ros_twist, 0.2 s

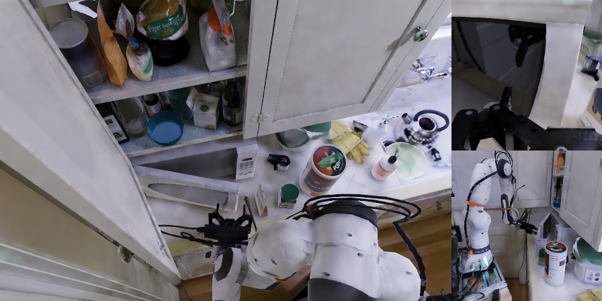R 495 54 163, 69 -64 -32, -68 -73 0, 84. Camera 223 304 1314, 35 -29 -89, -64 -77 0

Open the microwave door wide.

twist: {linear: {x: 0.009, y: -0.030, z: 0.021}, angular: {x: 0.01, y: 0.00, z: 0.45}}
gripper: {position: 0.084}
